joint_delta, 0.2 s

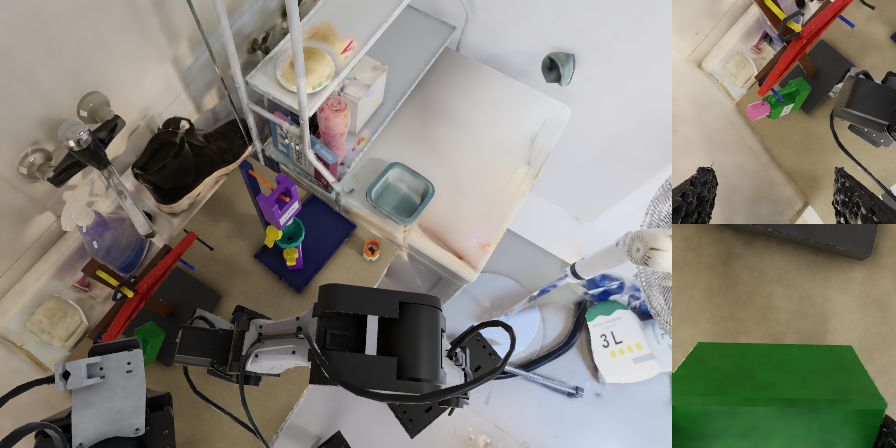R joints 49 111 55 -14 11 13, 273 114 148, 36 10 -93, 53 -84 11, 77. L joints 29 57 87 -81 16 51, 202 212 511, 65 6 -75, -33 -87 -36, 58. Camera 71 30 987, 32 -23 -92, -58 -81 0

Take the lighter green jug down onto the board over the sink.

R519556444753565405513 L498502498501491499501
